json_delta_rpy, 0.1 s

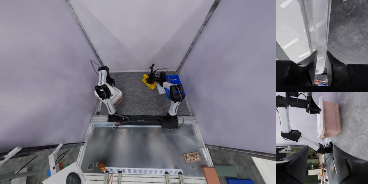R 407 -55 211, 21 97 -9, 11 -11 -99, 53. L 361 357 170, -6 2 -100, 79 -61 -6, 19. Camera -164 12 955, 49 4 -87, 1 -100 -4

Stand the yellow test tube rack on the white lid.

{"right": {"position": {"x": 5.9, "y": -2.6, "z": -2.6}, "rotation": {"roll": -3.3, "pitch": -2.4, "yaw": 0.7}}, "left": {"position": {"x": 0.1, "y": 0.0, "z": -2.4}, "rotation": {"roll": -0.1, "pitch": 0.1, "yaw": -0.1}, "grip": 0.00}}
